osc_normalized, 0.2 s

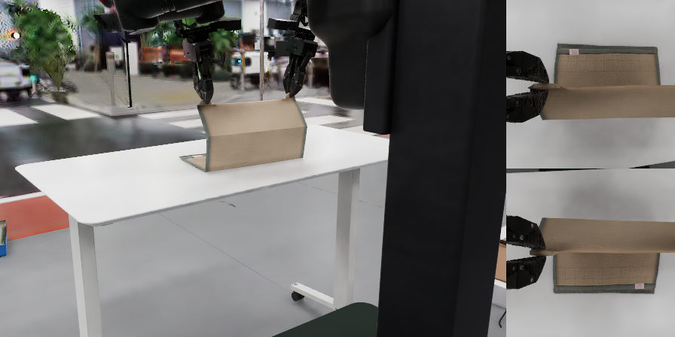R 406 -144 200, 15 17 -97, 99 -8 14, 9. L 428 145 199, 13 -19 -97, -99 8 -14, 9. Camera -814 881 378, 78 -57 -25, -59 -81 0

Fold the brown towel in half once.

[0.302, -0.024, -0.099, -0.010, -0.040, 0.002, 1.00, 0.300, -0.027, -0.094, 0.004, -0.033, 0.006, 1.00]
